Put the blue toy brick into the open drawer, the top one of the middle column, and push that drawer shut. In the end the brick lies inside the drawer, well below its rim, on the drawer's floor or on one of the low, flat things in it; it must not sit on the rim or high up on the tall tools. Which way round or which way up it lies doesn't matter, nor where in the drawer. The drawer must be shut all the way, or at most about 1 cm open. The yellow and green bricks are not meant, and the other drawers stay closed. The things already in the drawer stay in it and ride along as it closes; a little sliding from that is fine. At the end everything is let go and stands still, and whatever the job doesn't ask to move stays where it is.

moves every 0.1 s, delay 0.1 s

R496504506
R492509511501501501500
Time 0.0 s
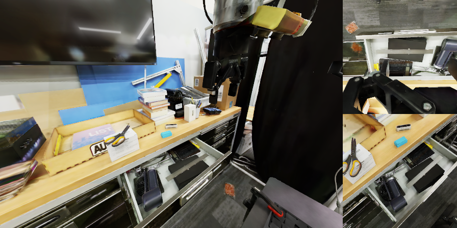C522 R537524326505600508417509445088e616460234

R479521527501501502500
R469533541502502504500
R461544555502504504500
R456551563502505504500
R453554567502505504500
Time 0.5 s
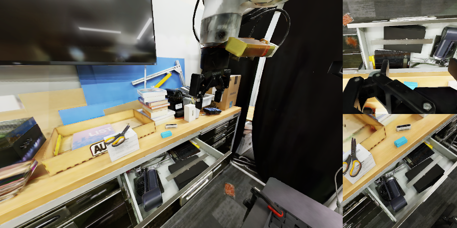C522 R528532337500599511416506446088e610457242

R451553568503505503500
R449550570503504503500
R447549570503504503500
R447549571503504504500
R447551571503504504500
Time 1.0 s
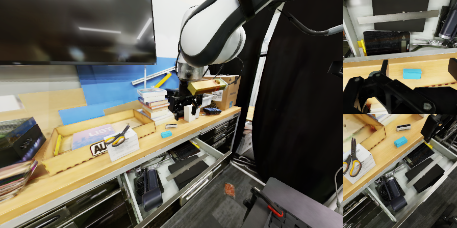C522 R512552360494599515413502450088e594452265

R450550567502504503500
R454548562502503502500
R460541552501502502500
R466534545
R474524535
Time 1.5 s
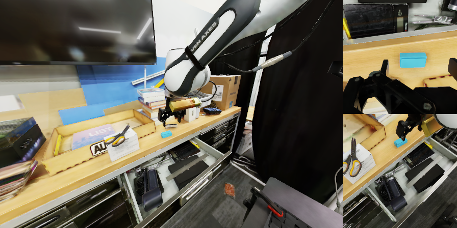C522 R497571380491598517412500453088e579457291

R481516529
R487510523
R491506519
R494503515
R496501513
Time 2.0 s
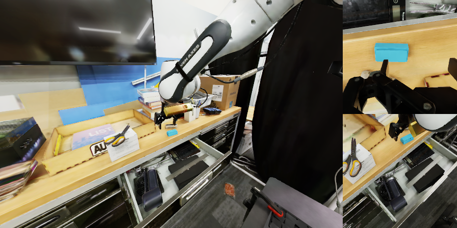C522 R491578387490598517412499453088e574462300

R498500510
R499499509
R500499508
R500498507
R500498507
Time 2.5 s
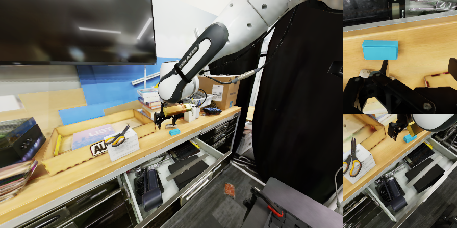C522 R490579388490598517412499453088e573463302

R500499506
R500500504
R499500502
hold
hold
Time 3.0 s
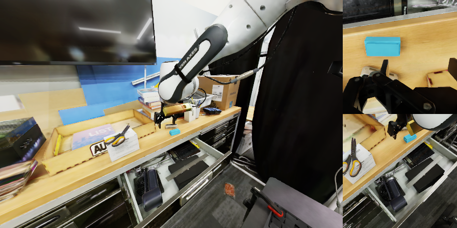C522 R491578390491598518411500454088e573464302

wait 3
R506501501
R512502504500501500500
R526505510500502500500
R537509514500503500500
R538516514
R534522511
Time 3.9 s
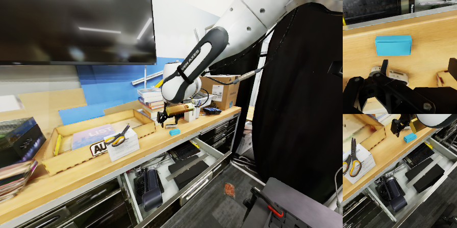C522 R496580394492598519410501457088e573464303

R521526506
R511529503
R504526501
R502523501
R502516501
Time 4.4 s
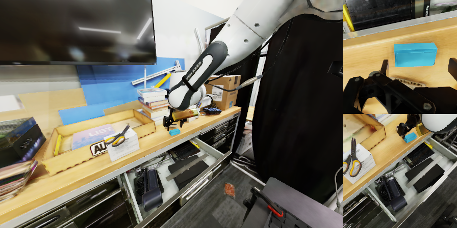C522 R502589397492598519409500458088e574466307

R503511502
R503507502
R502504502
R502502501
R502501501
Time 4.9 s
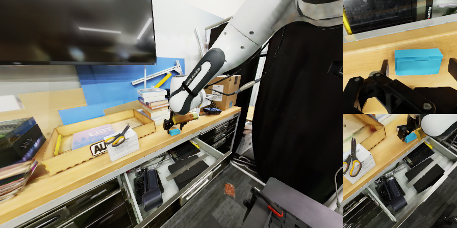C522 R502593397491598518409500458088e573468309

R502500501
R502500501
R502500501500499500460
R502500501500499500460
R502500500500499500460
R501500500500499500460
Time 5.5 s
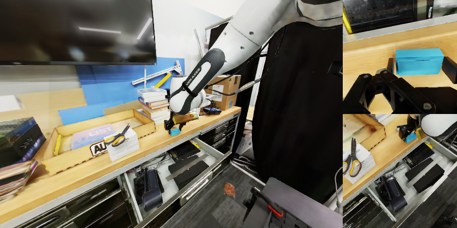C522 R502593397491598519410500457069e573468309

R501500499500499500460
R501501499500500500460
R500500499500500500460
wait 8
R501493498
R501485498
R505474494500498500490
R509463489500497500490
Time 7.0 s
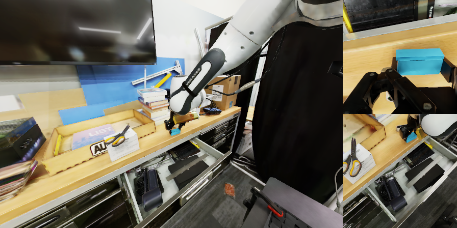C522 R502592398491598519410500456064e573467308

R519466478499494500490
R529473467498492499490
R535491462498491499490
R536506460498491499490
R529528467498492500490
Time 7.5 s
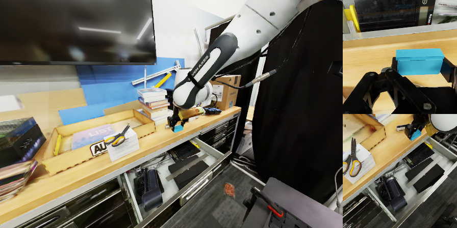C522 R508585392490598519414501449064e577462302

R522545474499493501490
R512559484499495501490
R505569493499497501490
R500567501
R498563505
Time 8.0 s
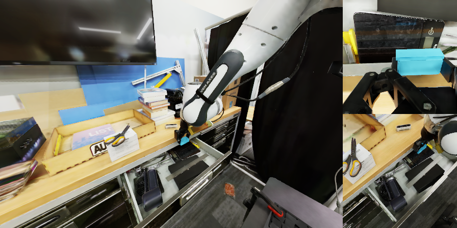C522 R515603384488598517418500443064e577464305

R496549506
R493537507
R493525507
R495519506
R496514505
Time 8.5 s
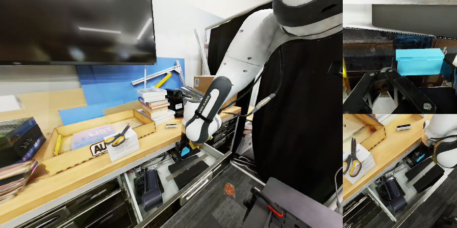C522 R516620383487598516419499441064e572472315

R498511504
R497508504
R497505504
R497503505
R496501505
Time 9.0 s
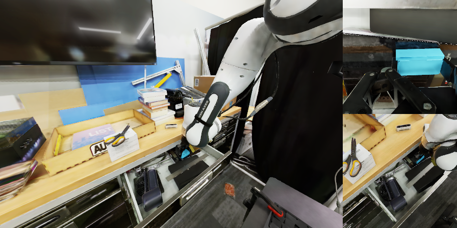C522 R516624383487598516419499441064e570475317

R496501505
R496501505
R496501505500501500518
R497501505500501500518
R498501503500501500518
R500501501500501500511
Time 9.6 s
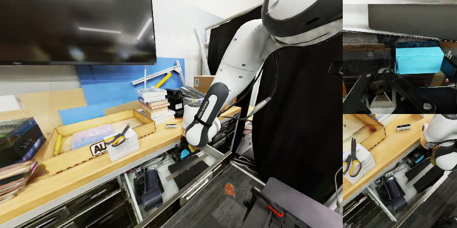C522 R515624384487598517419499442075e570475317

hold
hold
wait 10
R502492498
R503485496
R507467489499499500505
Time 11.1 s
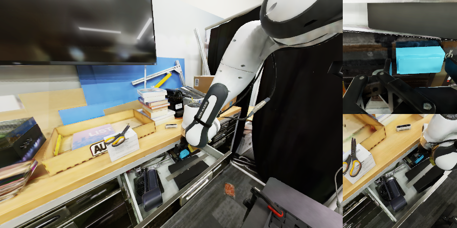C522 R515624384487598517418499442081e570475317

R511451481499499500505
R519446466497499499507
R526446455496500498500
R533459437495499497500
R538472425494499496500
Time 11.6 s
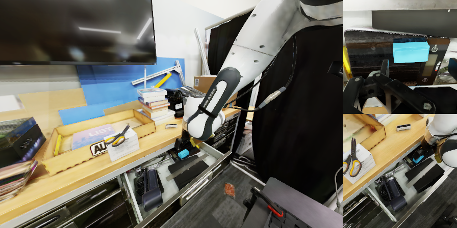C522 R517611378487598516418499443088e576466308

R542484414494498496500
R545490410493498495500
R546492412494498496500
R545492416495498496500
R540496428496498496500
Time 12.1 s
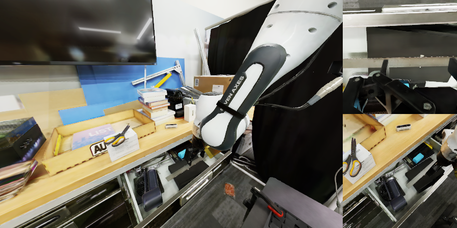C522 R528608349491599507418497443088e582457291

R535502438497498496500
R526515454498498497500
R519527467
R510536483
R503543493
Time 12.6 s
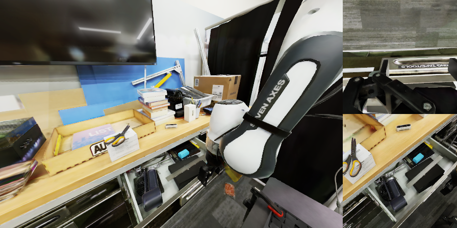C522 R539612329496600504419499442088e584454282

R496539506
R489534514499502502500
R482523521500501502500
R479514523
R479508523501500502500
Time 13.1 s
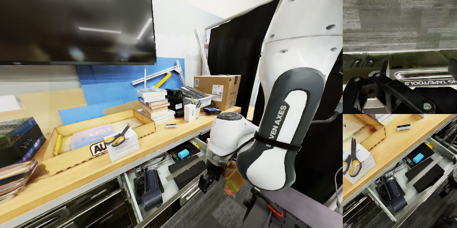C522 R539623330495600504419499442088e578459296

R481505522502500502500
R479504526503500504500
R474503533505500505500
R464502548509500508500
R456502560512500510500
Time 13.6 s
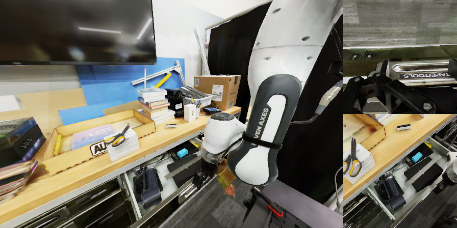C522 R534624336493600506419498442088e574462300

R449502568513501512500
R446502573514501512500
R445502574514501512500
R446502574515501512500
R447502572514501512500
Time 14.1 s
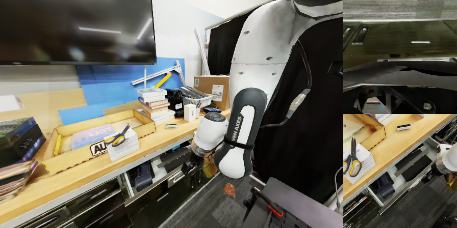C522 R521625355482596520420497441088e565469305

R449502569514501512500
R456502561512500510500
R462503553511500508500
R470503543508500505500
R476502534506499503500
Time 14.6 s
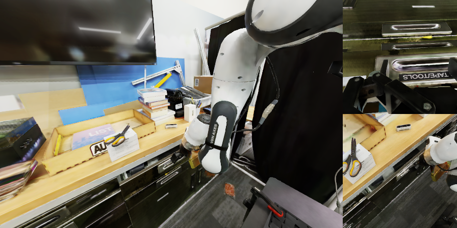C522 R507625374471590532419495441088e557478311

R482502526504499502500
R486502521
R490502517
R492502514
R494502512
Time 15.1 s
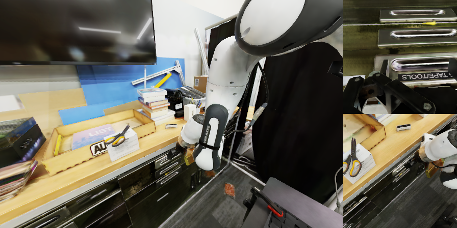C522 R502625380470589535420496441088e554481312

R495502511
R495502510
R496502509
R496502509
R496502509
R497502507
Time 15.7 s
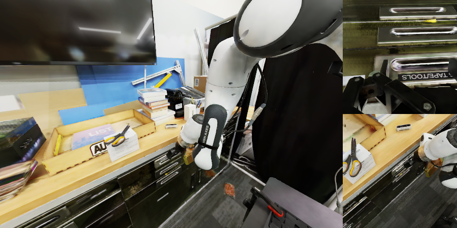C522 R501625381469588536420496440088e554481313

R499502505
R501502502
R500501502
hold
hold
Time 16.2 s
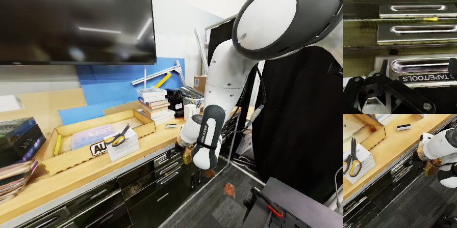C522 R501625382469588536420496440088e554482314

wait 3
R500499502
hold
hold
R504497496499501499500
R508494491
R517488478498500498500
R525482465496500497500
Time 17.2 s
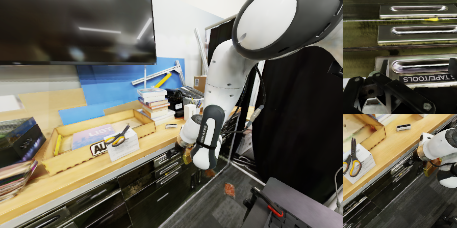C522 R501626382469588536420496441088e555482314

R530479458496500497500
R533477453495500496500
R531479456496499496500
R528481460496499496500
R524485465497499497500
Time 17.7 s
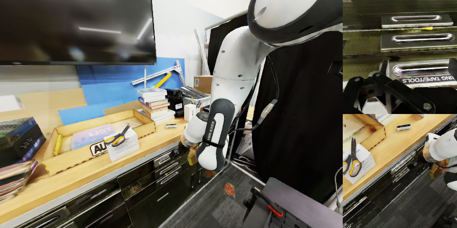C522 R506621375471590533419495441088e558476310

R521488470497499497500
R518491474498499497500
R516492477498499497500
R514493479498499497500
R513494480
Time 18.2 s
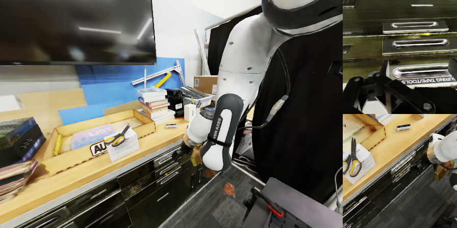C522 R509619371471590532419495441088e561473308

R512494481
R511494482
R511494482
R511494482
R510495484
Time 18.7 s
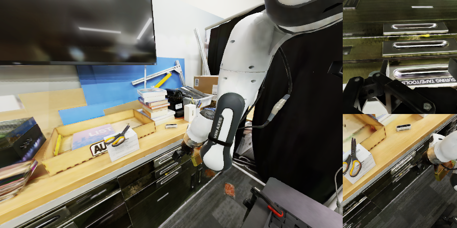C522 R510619370472591531419496441088e561472307

R508496487
R506498492
R503500497
hold
R499502502
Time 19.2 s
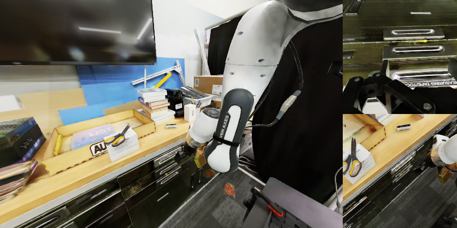C522 R512617366473592530420496441088e563469304

R498502503
R498502503
R498502503
R498502503
R498502503
R499502503
R499502503
R499503502
R500503501
R500503501
